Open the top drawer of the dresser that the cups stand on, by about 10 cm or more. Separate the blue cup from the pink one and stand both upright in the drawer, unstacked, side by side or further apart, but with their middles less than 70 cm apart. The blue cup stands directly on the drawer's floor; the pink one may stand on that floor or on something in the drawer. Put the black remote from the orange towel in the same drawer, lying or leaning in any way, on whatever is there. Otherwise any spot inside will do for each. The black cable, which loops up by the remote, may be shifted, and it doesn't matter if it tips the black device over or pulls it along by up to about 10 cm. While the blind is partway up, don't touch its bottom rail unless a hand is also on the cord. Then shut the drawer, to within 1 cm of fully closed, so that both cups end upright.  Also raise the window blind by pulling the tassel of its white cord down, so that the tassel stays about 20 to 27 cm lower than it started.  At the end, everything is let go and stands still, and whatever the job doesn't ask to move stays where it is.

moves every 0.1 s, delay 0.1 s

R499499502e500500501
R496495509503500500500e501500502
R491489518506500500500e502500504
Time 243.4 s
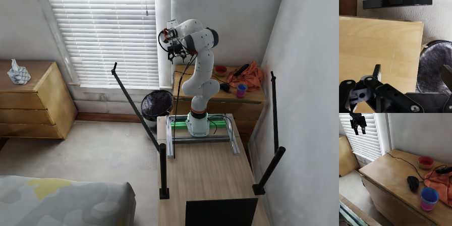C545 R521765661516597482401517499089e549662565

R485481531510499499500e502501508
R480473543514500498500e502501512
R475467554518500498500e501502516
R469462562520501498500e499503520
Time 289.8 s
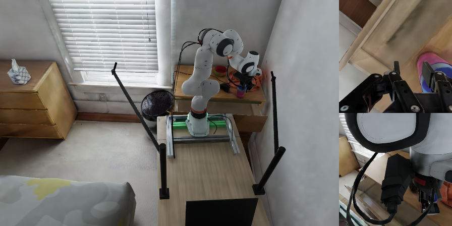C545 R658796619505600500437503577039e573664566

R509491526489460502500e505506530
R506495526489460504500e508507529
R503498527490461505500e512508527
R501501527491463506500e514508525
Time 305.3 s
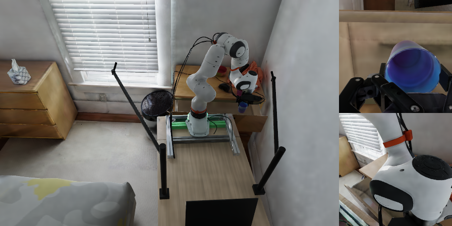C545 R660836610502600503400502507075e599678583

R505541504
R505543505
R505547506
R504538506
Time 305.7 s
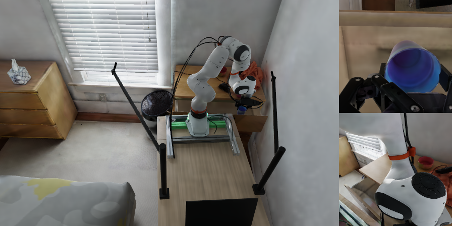C545 R660849610502600503400502507075e608687587

R504539505
R505535505
R505533506
R504524505
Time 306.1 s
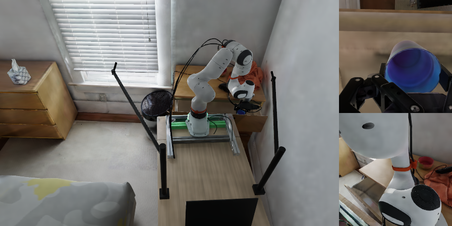C545 R660860610502600503400502507075e614695589

R504522505
R503518505
R503516505
R502512505
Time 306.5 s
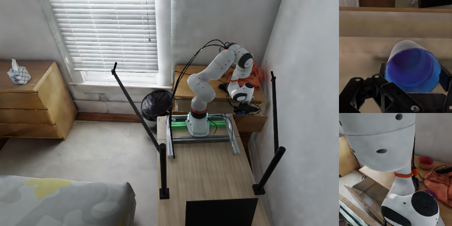C545 R661866611502600503400502507075e618701590

R502511504
R502510504
R502511504
R502511504
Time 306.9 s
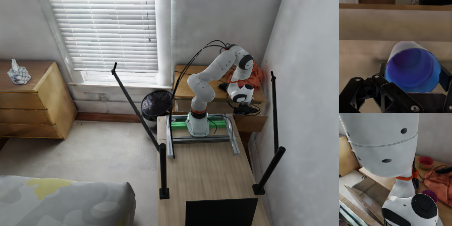C545 R661868611502600503400502507075e619703590

R502512504
R502509504
R501506504
R501503504
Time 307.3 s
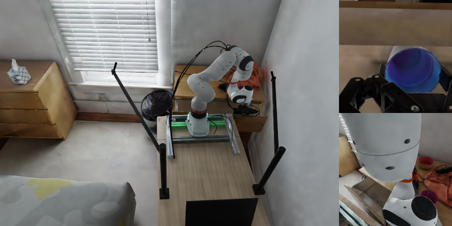C545 R661871611502600503400502507075e621705591

R501501504
R501501504
R501501504
R501501503
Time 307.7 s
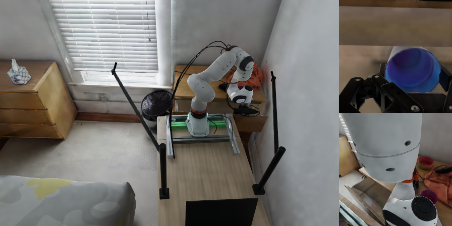C545 R661871611502600504400501506075e621706590

R501501501
R500501500
hold
hold
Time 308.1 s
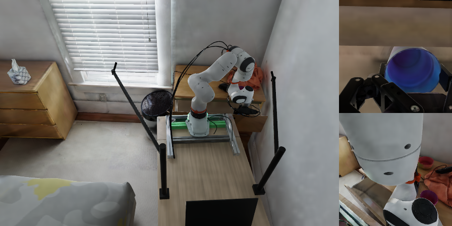C545 R662871612501600505400501507075e622706589

hold
hold
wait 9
R499501500499500500514
R499501500499500500514
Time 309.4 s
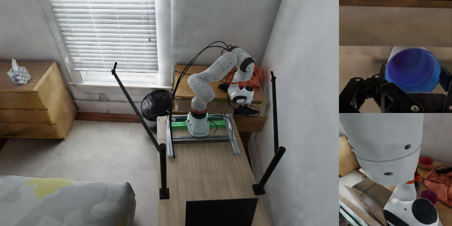C545 R662871612501600505400501507075e622706589

R499501500499500500514
R500500499499500500507
R503497498
R505495497
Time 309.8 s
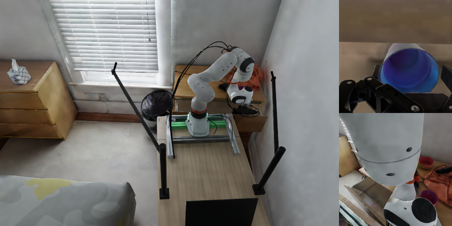C545 R660873612501600505400500506089e622707590

R504495498
R501495499
R499496500
R498496500
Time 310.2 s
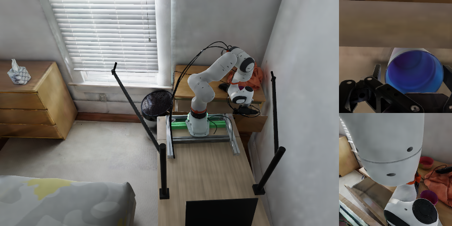C545 R662872612501600504400501506089e622707590

R498496500
R498487500
R497478499
R496465498
R495454497
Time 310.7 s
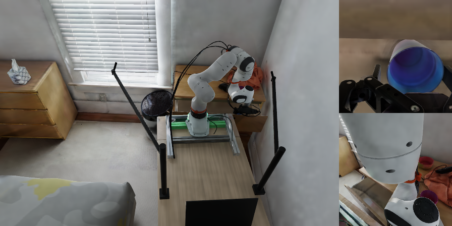C545 R663870612502600505400501506089e621705590

R494440496
R493429495
R491421494
R490418494
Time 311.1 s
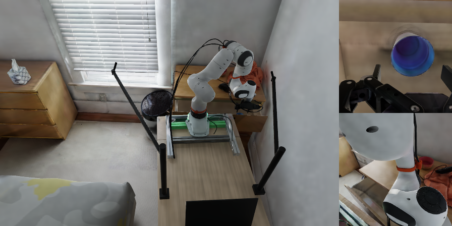C545 R664853613501600505400501507089e611691587

R489417493
R489418492
R490419491
R490421491
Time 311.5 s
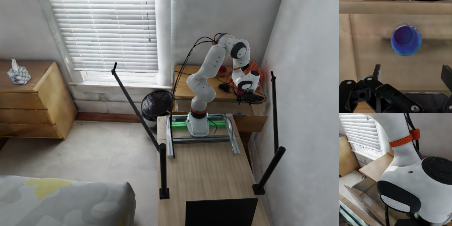C545 R663829613501600506400500507089e595676581

R491422494
R491423497
R490434515
R489445531497499499500
